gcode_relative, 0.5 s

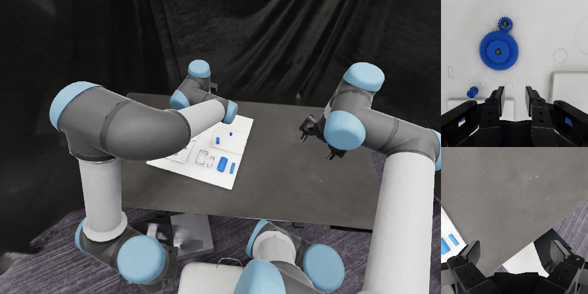R 330 -253 307, -2 1 -100, -66 -75 1, 85. L 601 135 77, 1 0 -100, -26 -96 0, 27. Camera -87 49 963, 52 0 -85, 4 -100 3

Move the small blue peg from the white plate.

T2 G91 G1 X-35.0 Y-99.2 Z-8.8 A0.2 B0.7 C0.0 S27.0
